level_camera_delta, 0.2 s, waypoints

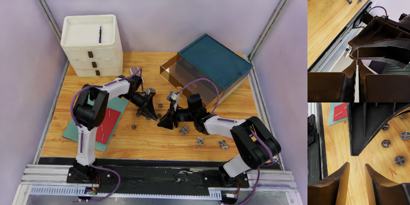R 24 858 398, -94 31 14, 27 42 87, 29. L 0 848 417, 82 40 -42, 52 -82 23, 0. Camera 957, -1 86 51, 100 1 0

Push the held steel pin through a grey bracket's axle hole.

R500500500500500500501 L498499501500500500499
